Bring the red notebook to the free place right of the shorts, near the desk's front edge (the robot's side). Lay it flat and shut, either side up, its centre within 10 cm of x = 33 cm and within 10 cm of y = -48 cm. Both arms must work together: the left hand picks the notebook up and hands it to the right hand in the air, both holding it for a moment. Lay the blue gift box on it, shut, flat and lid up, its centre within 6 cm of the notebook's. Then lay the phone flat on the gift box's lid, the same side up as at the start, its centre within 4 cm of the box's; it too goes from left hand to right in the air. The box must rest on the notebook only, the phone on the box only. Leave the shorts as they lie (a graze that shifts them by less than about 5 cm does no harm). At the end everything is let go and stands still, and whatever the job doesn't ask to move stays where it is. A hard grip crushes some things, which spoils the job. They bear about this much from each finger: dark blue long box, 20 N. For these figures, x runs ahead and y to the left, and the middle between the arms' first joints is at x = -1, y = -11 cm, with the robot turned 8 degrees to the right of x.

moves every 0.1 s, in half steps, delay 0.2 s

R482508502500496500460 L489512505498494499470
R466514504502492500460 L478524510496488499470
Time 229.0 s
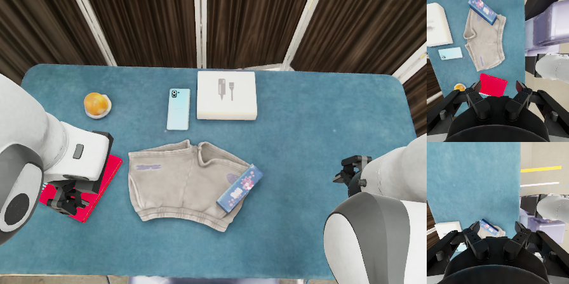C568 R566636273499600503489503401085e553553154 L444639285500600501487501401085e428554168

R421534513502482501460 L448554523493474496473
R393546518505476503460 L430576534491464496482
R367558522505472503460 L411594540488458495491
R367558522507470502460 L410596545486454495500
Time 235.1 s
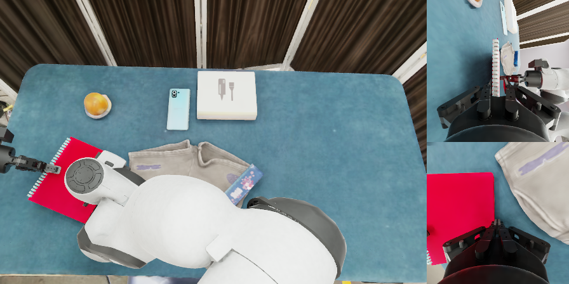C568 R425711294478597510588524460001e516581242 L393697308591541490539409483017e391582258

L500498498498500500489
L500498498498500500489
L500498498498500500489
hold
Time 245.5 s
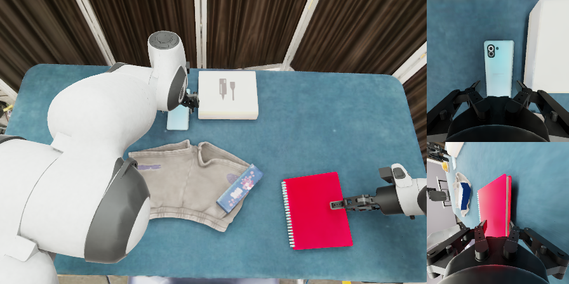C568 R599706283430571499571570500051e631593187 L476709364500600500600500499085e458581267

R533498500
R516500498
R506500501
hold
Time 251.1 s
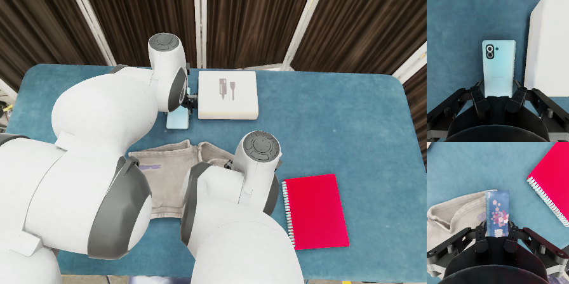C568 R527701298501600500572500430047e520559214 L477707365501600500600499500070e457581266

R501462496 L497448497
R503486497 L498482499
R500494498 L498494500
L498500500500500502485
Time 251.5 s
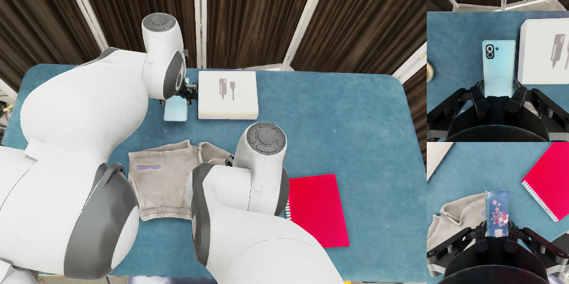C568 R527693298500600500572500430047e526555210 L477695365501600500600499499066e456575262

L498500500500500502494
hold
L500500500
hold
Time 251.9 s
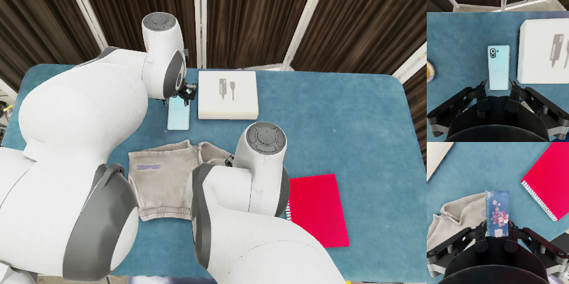C568 R527693297500600500572499430047e526554209 L476695365500600500600500499051e456575262

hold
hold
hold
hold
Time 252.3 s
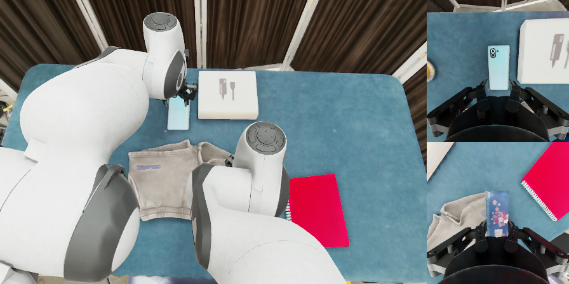C568 R527693297500600500572499430047e526554209 L476695365500600500600500499051e456575262

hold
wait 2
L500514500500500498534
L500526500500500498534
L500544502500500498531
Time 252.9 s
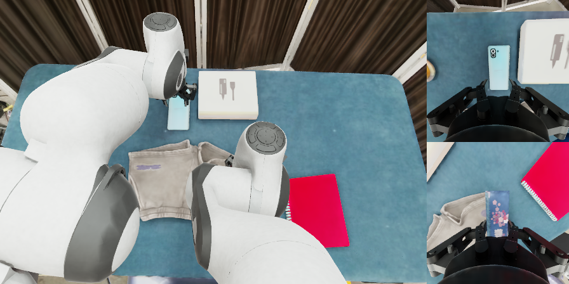C568 R527693297500600500572499430047e526554209 L477696365500600500600500499054e456576263

L503550503500498500523
L503548503500498500515
L503544503500498498506
L503534503
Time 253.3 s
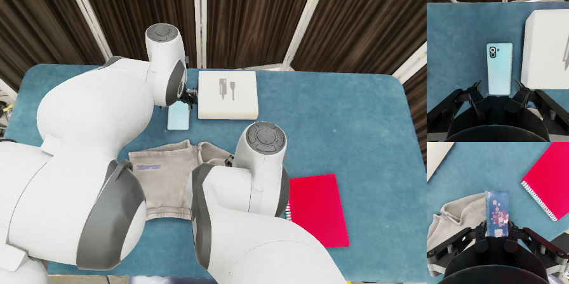C568 R527693297500600500572499430047e526554209 L476706365499600500600501500085e457580266

L503530503
L502524501
L502522501
L502512501500502500466
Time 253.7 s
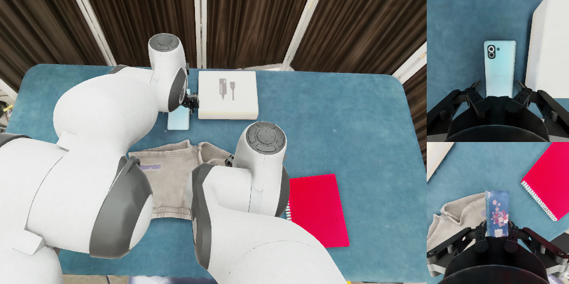C568 R527693297500600500572499430047e526554209 L477713365500600500600500501085e458584268

L502504501500502498466
L502500501500500498469
L500498502500500498478
L500498500500500500481
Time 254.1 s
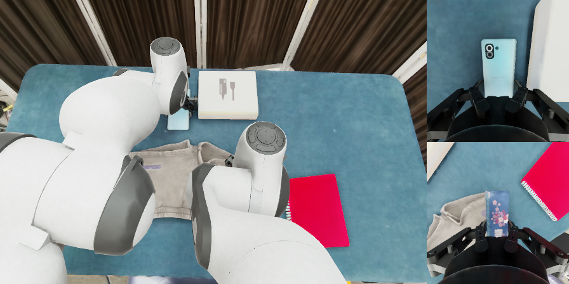C568 R527693297500600500572499430047e526554209 L477714365500600500600500500070e458585269

L502498500500500500481
L502480500500500500481
L498464500
L498432500
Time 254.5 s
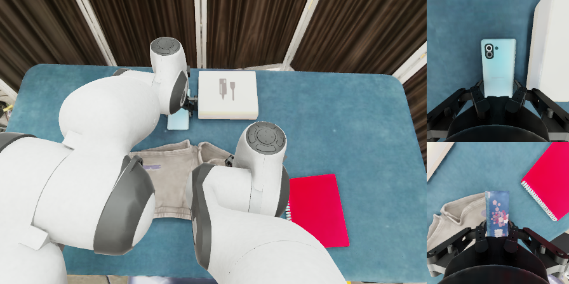C568 R527693297500600500572499430047e526554209 L477714365500600500600500500070e458583268

L497416497
L497426497
L497448495
L497482497
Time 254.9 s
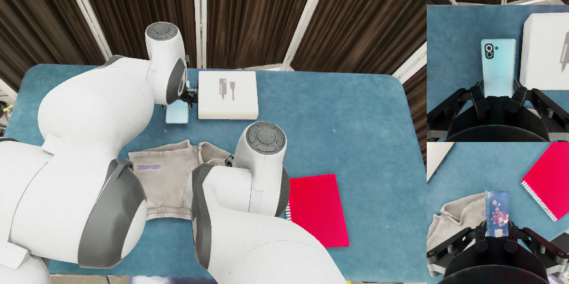C568 R527693297500600500572499430047e526554209 L477699365501600500600499500070e457578265

L500496498
hold
hold
hold
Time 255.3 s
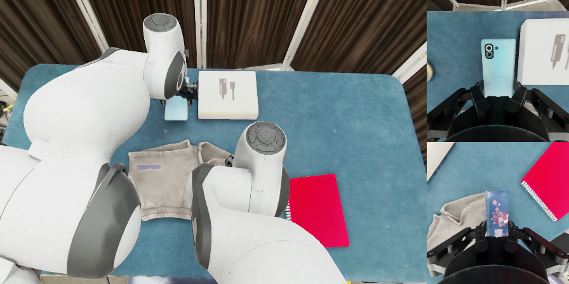C568 R527693297500600500572499430047e526554209 L477697365501600500600499500070e456576263

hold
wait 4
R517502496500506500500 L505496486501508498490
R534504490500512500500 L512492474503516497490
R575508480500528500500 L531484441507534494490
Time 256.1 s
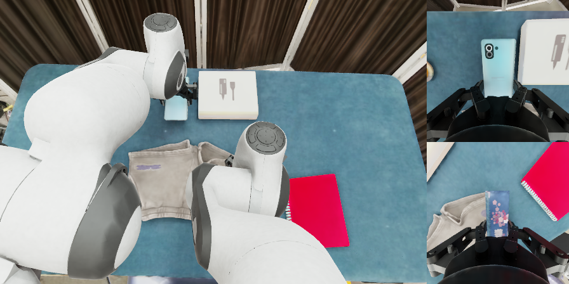C568 R528693297501600500571499429047e527554210 L477696365500600500600500498070e456574261

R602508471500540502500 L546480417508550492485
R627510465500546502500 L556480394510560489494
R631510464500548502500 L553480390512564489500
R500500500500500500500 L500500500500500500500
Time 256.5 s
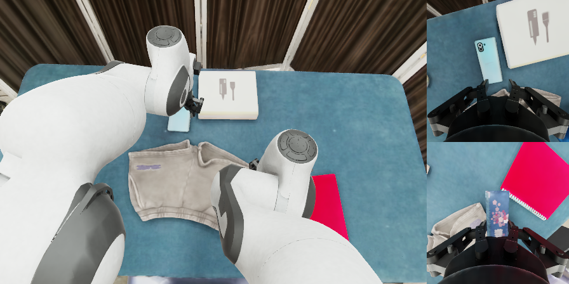C568 R548695292500600499549499413047e531553210 L486692350506600504593496465051e454567255

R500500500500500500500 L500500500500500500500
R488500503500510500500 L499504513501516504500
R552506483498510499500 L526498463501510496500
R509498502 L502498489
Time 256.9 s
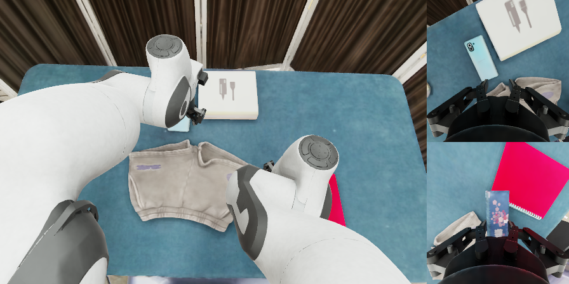C568 R554695290501600499541498409047e534552210 L489691345507600504588495453051e453563251

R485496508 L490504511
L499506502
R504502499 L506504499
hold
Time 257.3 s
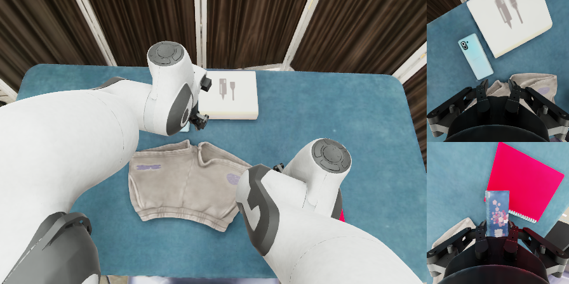C568 R555695290500600499540499409047e534552210 L489690344508600505588495453051e452562249

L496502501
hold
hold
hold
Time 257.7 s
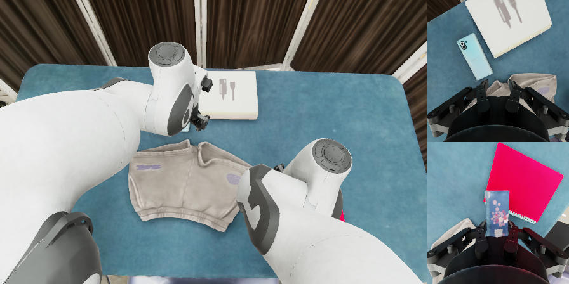C568 R555695290500600499540499409047e534552211 L489690344508600505588495453051e452562249

hold
R517500496500506500500 L497502505500496500534
R535500491502512500500 L492504510500494500534
R582504480502526500500 L481512525499484502531
R611506473502538500500 L476516537497476505523
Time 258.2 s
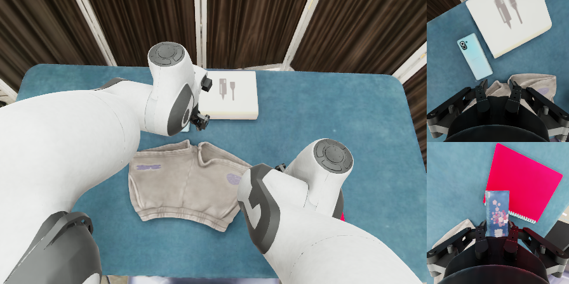C568 R558695289500600499536499407047e535552211 L488691344508600505589495455062e453563250

R620516471500540500500 L465522552494468508515
R607522476500536500500 L461526559492464508506
R563536487500520500500 L461538561494464508500
R534542494500506498500 L469550557494468508500
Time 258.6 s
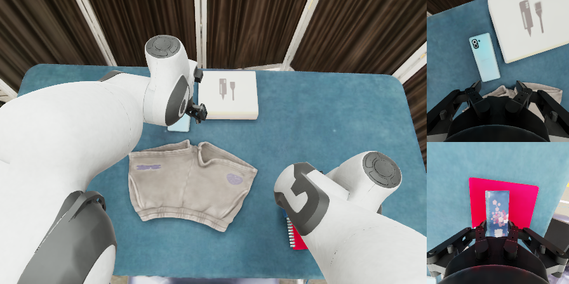C568 R581698283499600500509500400047e538553216 L482695354504600503597497477085e454569256

R505534503 L487552538495478505500
R503522503 L496544528497488503500
R499506504 L501526514500494500500
L498516509
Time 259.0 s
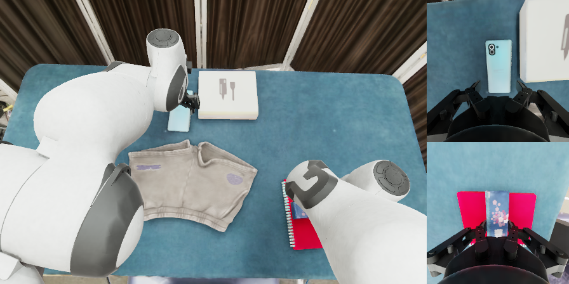C568 R585705282500600499506499400047e539556224 L478706362500600500600500493085e457578264

L499506504
hold
hold
hold
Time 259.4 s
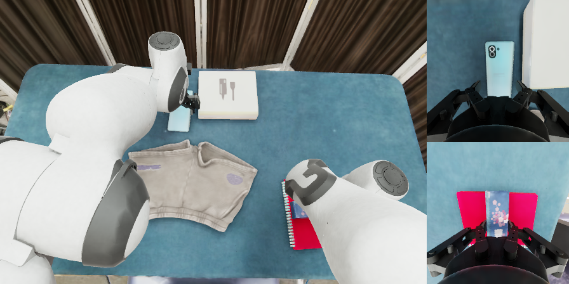C568 R585705283500600499506499400047e538556225 L478708363500600500600500494085e458580266

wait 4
L498508500
L498516500
L500526502
L501528504
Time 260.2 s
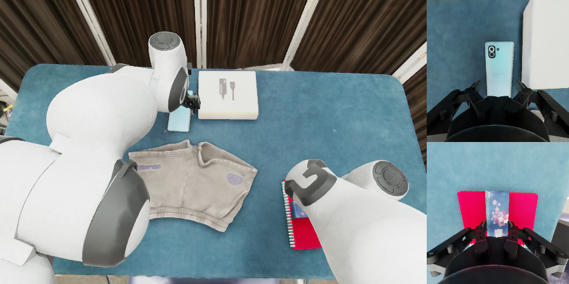C568 R585705283500600499506499400047e539556225 L477709363500600500600500494085e458581266

L500526502
L500522502
L504514501
L506508501
